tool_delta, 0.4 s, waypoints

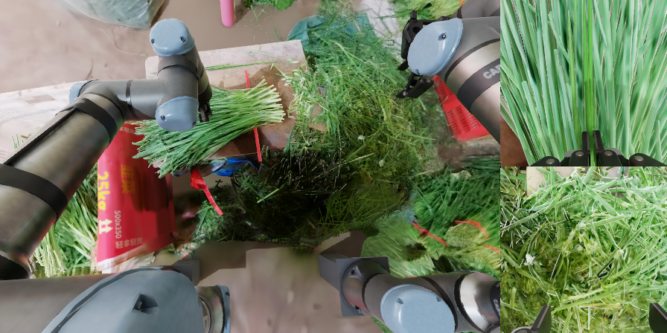R 441 557 371, 0 100 0, 20 0 98, 87. L -119 659 322, 6 100 1, -14 0 99, 7. Camera 738, 2 98 22, 100 -2 0

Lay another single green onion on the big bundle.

R500500500500500500501 L499501493500500500509
